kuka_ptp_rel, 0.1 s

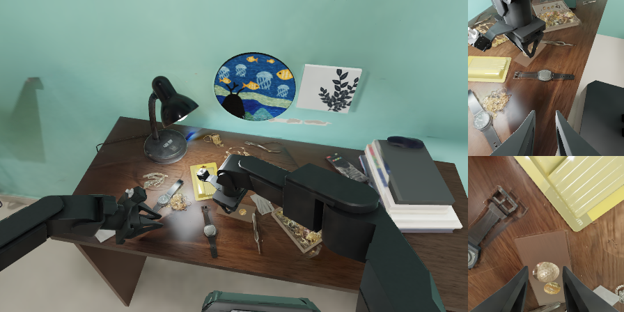R joints -66 -2 96 -42 -71 16 68, 518 46 23, 0 0 -100, 91 -42 0, 36. L joints 38 -61 -59 93 52 -39 -15, 394 217 127, 29 -76 -58, -94 -35 -1, 22. Camera 35 25 811, 65 2 -76, 7 -100 3

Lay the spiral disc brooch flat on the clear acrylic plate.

R: PTP_REL {A1 -0.22, A2 0.19, A3 -0.16, A4 -0.47, A5 -0.08, A6 -0.07, A7 0.14}
R: GRIP(37.0)
L: GRIP(22.3)
